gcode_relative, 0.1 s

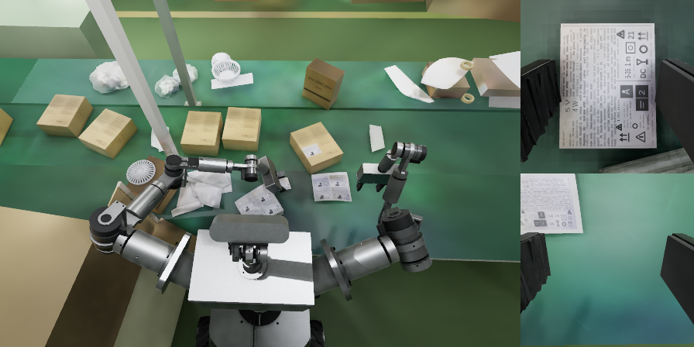R 344 -455 135, 2 0 -100, -3 -100 0, 72. L 406 -88 32, 12 -42 -90, -96 -28 0, 61. Camera -190 -36 1198, 48 3 -87, 4 -100 -2

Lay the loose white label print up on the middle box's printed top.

T2 G91 G1 X0.8 Y1.2 Z5.9 A0.0 B0.0 C0.0 S57.4
